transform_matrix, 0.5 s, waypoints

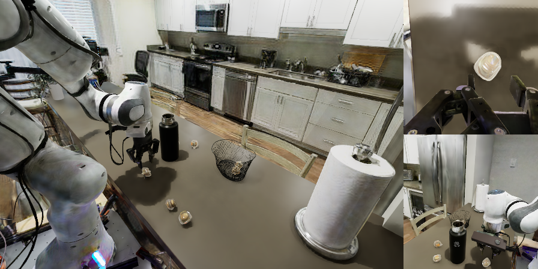R 296 144 69, -1 -1 -100, 100 4 -1, 50. Camera -15 -498 594, 62 62 -48, 72 -70 4
matrix: -0.038 0.999 -0.011 0.296 0.999 0.038 -0.009 0.144 -0.009 -0.011 -1.000 0.069; gripper: 0.050

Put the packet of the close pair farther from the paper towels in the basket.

matrix: -0.029 1.000 0.000 0.300 1.000 0.029 -0.008 0.148 -0.008 0.000 -1.000 0.069; gripper: 0.049
